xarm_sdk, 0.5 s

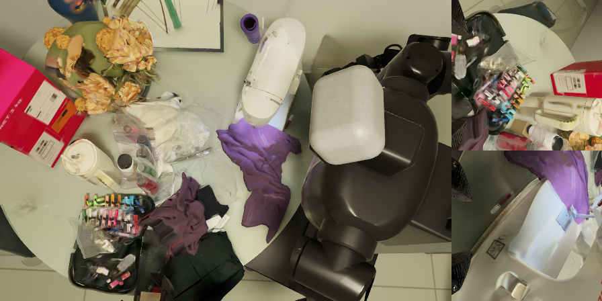R 125 -349 120, 60 41 -69, 66 -74 13, 58. L 376 453 249, 76 -29 -58, -36 -93 -1, 92. Camera 192 287 1258, 12 -26 -96, -90 -43 0
right.set_servo_cartesian([124.7, -349.3, 119.6, 169.0, -45.4, 49.3])
right.set_gripper_position(537)
left.set_servo_cartesian([375.7, 452.6, 248.6, -178.9, -54.4, -22.1])
left.set_gripper_position(850)

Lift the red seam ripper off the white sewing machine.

right.set_servo_cartesian([135.2, -328.4, 101.5, 164.6, -43.6, 56.9])
right.set_gripper_position(506)
